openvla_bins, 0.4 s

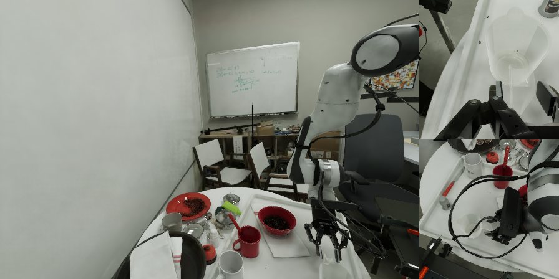R 400 395 565, -19 86 -48, -94 -2 34, 41. Camera 628, -7 -97 -25

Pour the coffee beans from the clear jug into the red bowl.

131 107 134 128 128 128 142
